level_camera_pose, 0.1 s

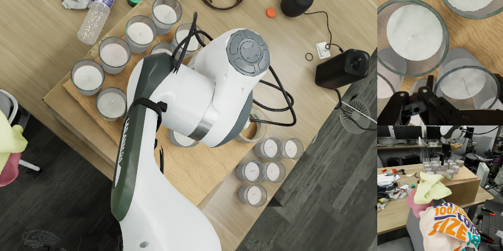R 203 785 195, 1 99 11, -100 0 2, 68. Camera 1114, 25 96 12, 97 -26 0
R551696299501599511400500502068

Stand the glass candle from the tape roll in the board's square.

R550697298500600510400500502027
